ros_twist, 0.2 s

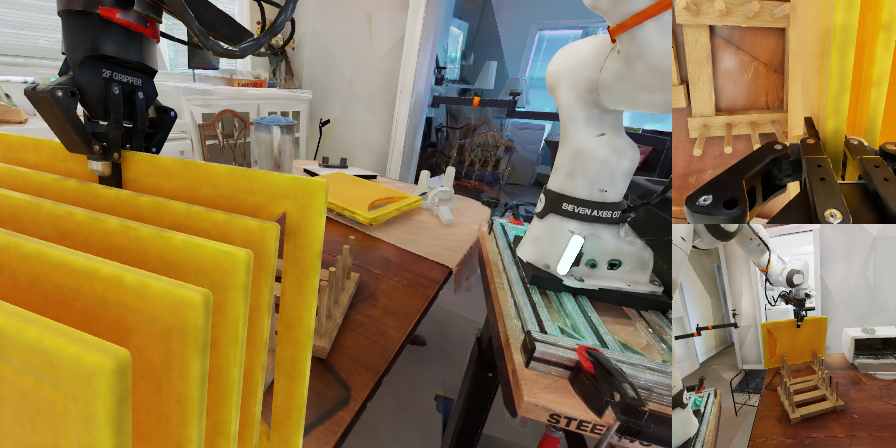R 550 425 306, -3 20 -98, 0 98 20, 13. Camera 258 657 420, 25 -88 -41, -95 -30 7

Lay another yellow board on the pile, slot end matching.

twist: {linear: {x: 0.004, y: -0.031, z: 0.142}, angular: {x: 0.01, y: -0.02, z: 0.00}}
gripper: {position: 0.000}
